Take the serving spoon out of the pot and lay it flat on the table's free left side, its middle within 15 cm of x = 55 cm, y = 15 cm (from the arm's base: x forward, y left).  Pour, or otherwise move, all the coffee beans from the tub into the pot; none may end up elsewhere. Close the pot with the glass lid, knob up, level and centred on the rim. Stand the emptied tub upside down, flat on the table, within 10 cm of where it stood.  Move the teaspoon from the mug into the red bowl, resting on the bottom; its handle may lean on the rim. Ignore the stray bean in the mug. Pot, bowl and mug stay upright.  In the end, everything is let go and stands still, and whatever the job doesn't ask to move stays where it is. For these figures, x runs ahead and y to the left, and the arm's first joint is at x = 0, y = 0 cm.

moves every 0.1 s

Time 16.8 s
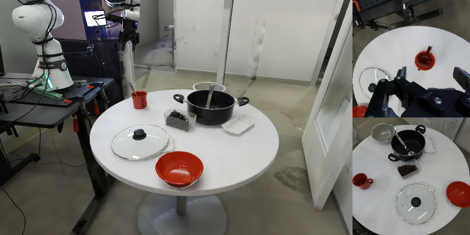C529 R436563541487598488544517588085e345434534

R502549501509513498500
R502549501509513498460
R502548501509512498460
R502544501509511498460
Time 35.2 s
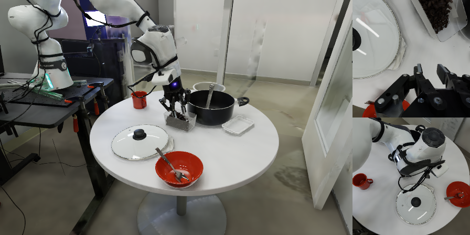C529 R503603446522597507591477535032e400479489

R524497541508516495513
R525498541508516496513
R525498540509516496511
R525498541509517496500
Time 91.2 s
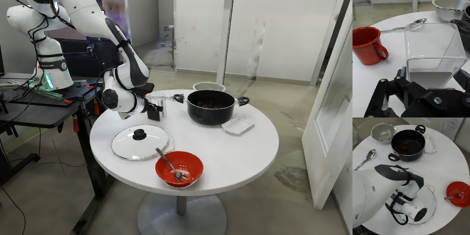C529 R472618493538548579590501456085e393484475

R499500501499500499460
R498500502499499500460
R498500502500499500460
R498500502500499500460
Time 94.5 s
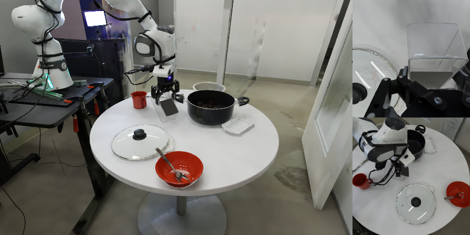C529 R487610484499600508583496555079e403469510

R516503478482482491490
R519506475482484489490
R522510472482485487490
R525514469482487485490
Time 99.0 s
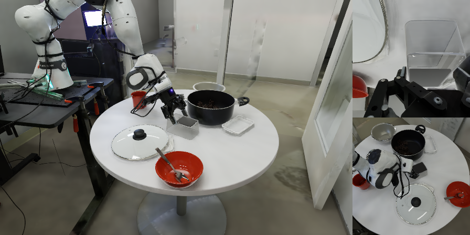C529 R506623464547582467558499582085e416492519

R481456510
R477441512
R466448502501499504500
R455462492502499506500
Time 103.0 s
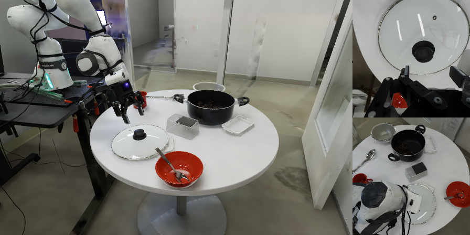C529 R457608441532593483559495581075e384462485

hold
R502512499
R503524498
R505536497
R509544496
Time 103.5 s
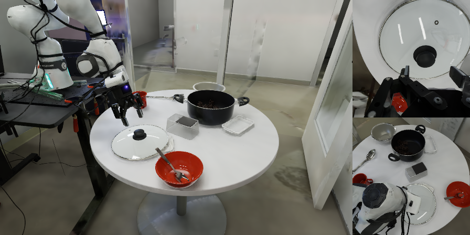C529 R456612442530594483559496580075e386464485

R514544493
R517542492
R516531492499499497500
R514521492499499497500
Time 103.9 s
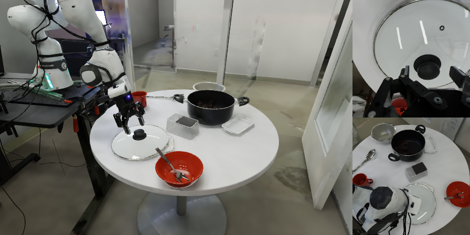C529 R457621441529594484559496581075e390471483

R513513493499500497500
R511508494499500497500
R510507495499500497500
R509507496499500497500
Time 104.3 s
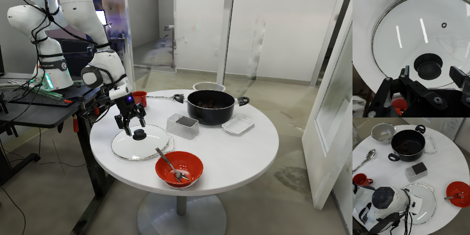C529 R458622440530594483559496581075e391473482

R507507497499500497460
R505506498499500498460
R503504499500500499460
R502501499500500500460
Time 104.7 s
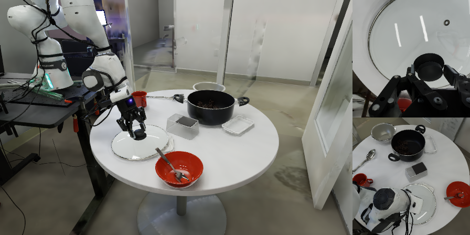C529 R460624440532593482559495581051e393476481

R501499500500500500460
R500498500500500500460
R500498501500500500460
R500498501500500500460
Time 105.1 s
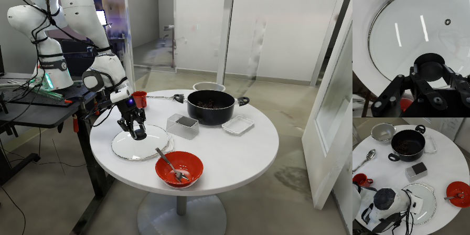C529 R460625439532593482559495581045e393476481

R500498501500500500460
R500498501
R500498501
R500498501
R500498501
R500480501
R500463501
R508443507500498500490
R515426515500497501490
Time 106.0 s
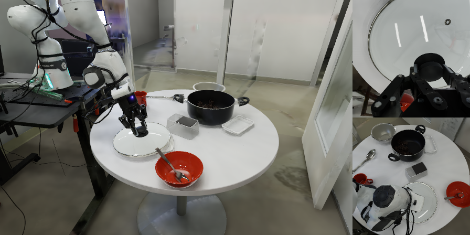C529 R464616440533593482558495581045e391471484

R526423526501494502490
R532426534500492503490
R536434538500491503490
R538441539499491503490
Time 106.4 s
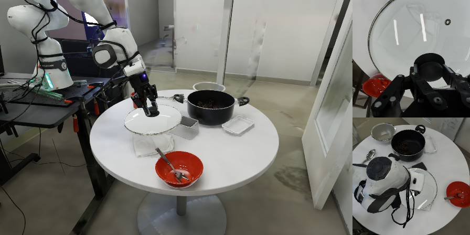C529 R476600450534593485551495586045e386461490

R536453534499492503490
R535462528499493502490
R534468522499494502490
R524476512499496502490
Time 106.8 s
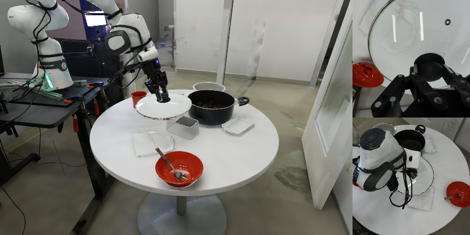C529 R487590461533593487544496589045e386457496

R525479512499496502490
R528479514499495502490
R534479518499494501490
R530482514499495501490
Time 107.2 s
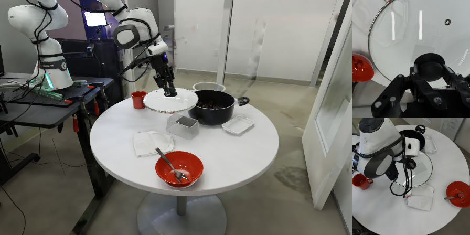C529 R495586467533594489540497592045e388457498

R533486515499495501490
R535490515499495501490
R540492518499494501490
R534494513500496501490
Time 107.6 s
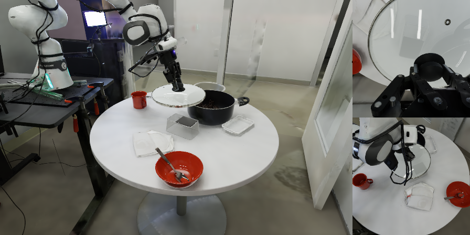C529 R503584474533594490535498594045e391459501

R536495513500495501490
R538496514499495501490
R542496516499494501490
R536496512499496501490e515518497
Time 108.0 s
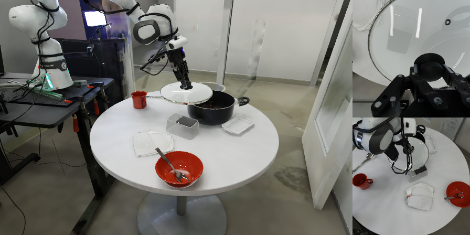C529 R513584481533594492530498595045e395463502

R538498513499495501490
R539499512498495500490
R543501513498495500490
R536500509498496500490
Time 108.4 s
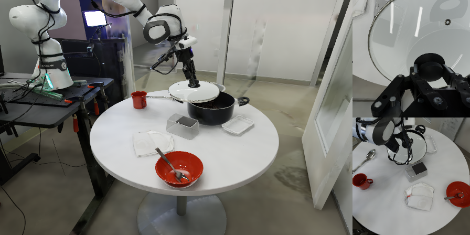C529 R522585488533594494525497597045e400468503

R538503510498495500490
R539506510497495501490
R541507510497494501490
R537506507497495500490
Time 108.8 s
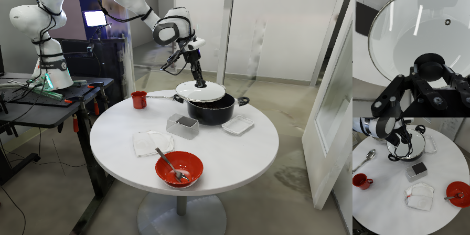C529 R531588495533594495520498598045e406475505

R534506505498496500490
R529506501498496500490
R526504498498497500490
R523502496497497500490
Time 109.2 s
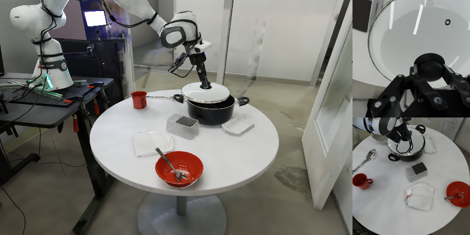C529 R538592500533594497517498599045e410483506

R520501494497498500490
R517499494497498500490
R515498493498498500490
R514498493
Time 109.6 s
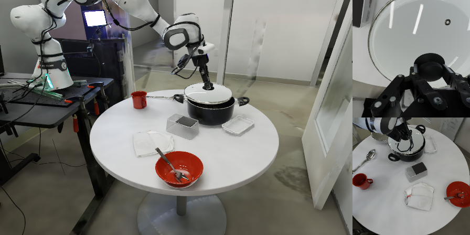C529 R541594502533594497515498599045e412486507

R514498492
R513497492
R511496492
R509495491
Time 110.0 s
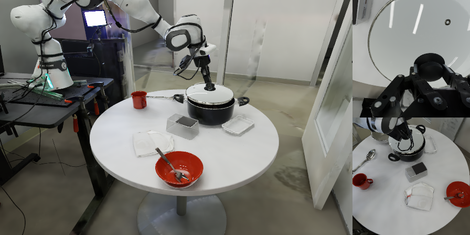C529 R543595503534594497515498599045e413489507

R507494490
R506493489
R505493488
R505493488
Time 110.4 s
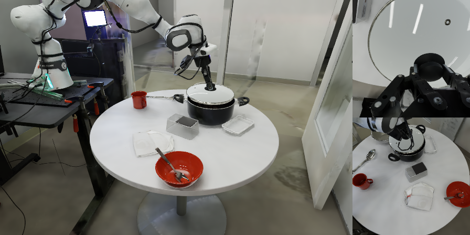C529 R544595502533594496515499599045e413490508

R504494490
R502496493
R501499496
hold
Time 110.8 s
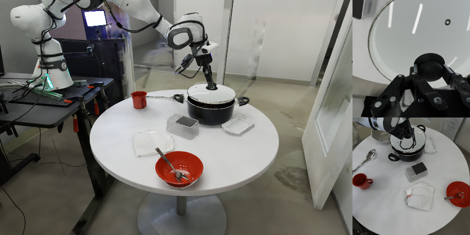C529 R545593500533594495515500599045e413490507

hold
hold
hold
hold
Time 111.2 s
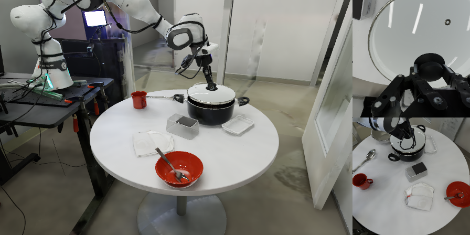C529 R545594500533594496514500599045e414490507

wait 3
R499504499499499500490
R500508499
R500511499
R500513499
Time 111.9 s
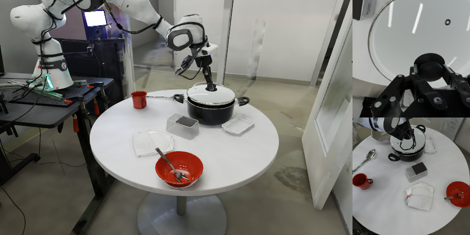C529 R544595500533594496514500599045e414491507

R501513499
R502512498
R504511498498500498490
R504509498
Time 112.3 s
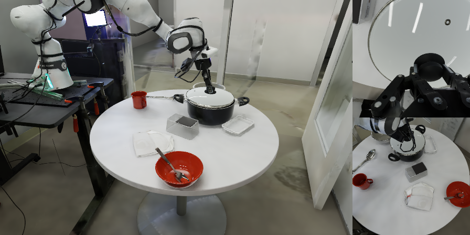C529 R543598500532595496513500599045e414493506

R505506498498500498490
R505503499
R505501499499501497490
R505500499
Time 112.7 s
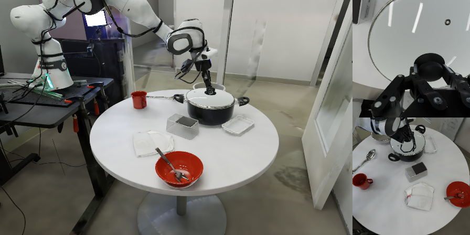C529 R544599500532595495513501599045e414494506

R505500499
R503501500
R502501501
hold
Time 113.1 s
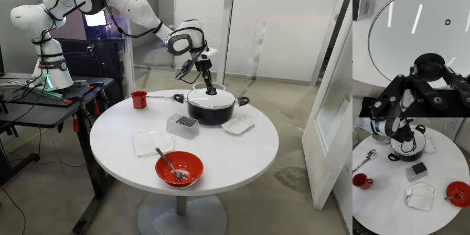C529 R545600500534594494513501599045e415494507

hold
hold
hold
hold
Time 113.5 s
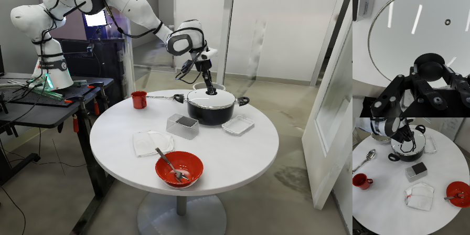C529 R545600500534594494514501599045e415494507

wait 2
R499503500
R499505500
R499505500
R500504500
R500503500500500500527
R500503500500500501527
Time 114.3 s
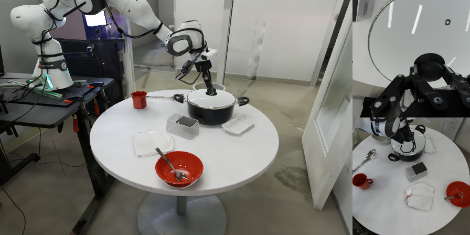C529 R545600500534594494514501599048e415494507

R500503500500500501527
R498504501500500501521
R495508501500500502513
R495509502500500502505
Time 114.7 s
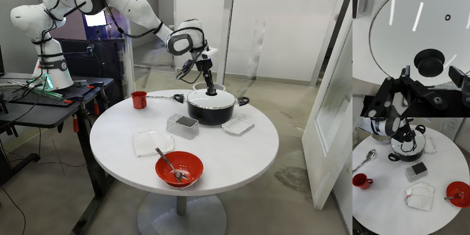C529 R546599499535593494514501599072e415494507

R495508501
R496506501
R497503500
R498500500
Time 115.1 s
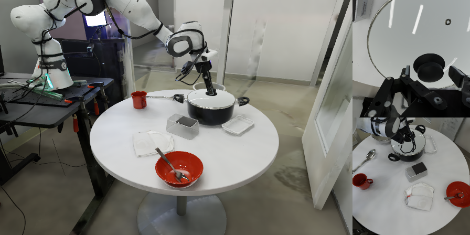C529 R545601500534594494514501599072e415495508

R498499499
R498499500
R499499500
R496486500
R493473501
R488454502
R482441503
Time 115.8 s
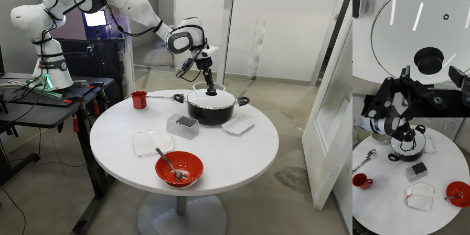C529 R546593499535593493514502599072e413489508

R477433504
R474431505
R476452504
R479473504502499502500
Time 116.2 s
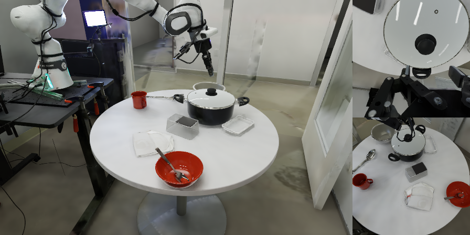C529 R543576499535593492515503599072e409479508

R483492505502499502500
R487501505502499501500
R491502505503499501500
R493500504
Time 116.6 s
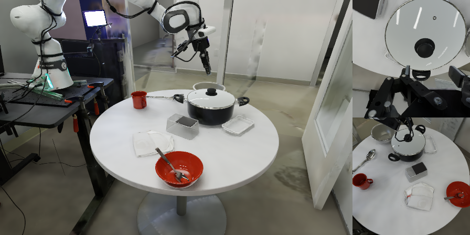C529 R540577500533594493515502599072e407476508

R496497502
R498495501
R499496501
R500498501
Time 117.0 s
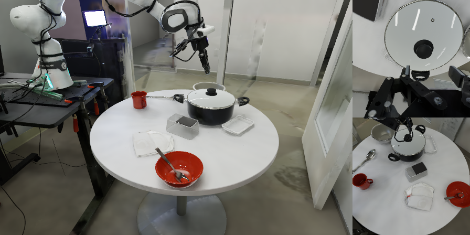C529 R539575500533594494515501599072e407475507

hold
R502501501
R502501500
R502501499
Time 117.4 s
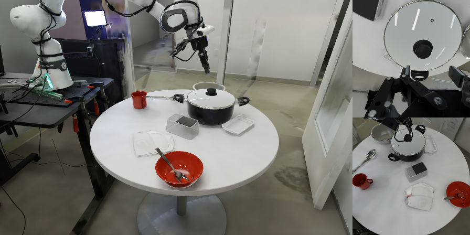C529 R539575501533594494514501599072e406475507

R502501499
R502501499
R502501500
R502501500
R502501500
R502501500
R502501500
R502501500
R502501500
R502501500
R502501500
R502501500
R502501500
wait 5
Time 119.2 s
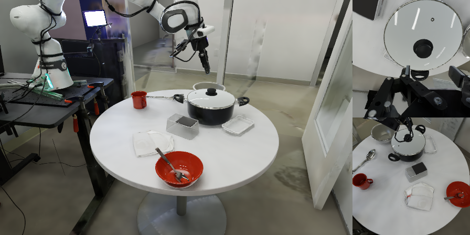C529 R539576501534594495514501599072e407475507

hold
hold
hold
hold
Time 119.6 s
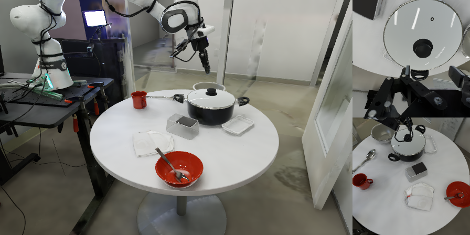C529 R539576501534594495514501599072e407475507

done
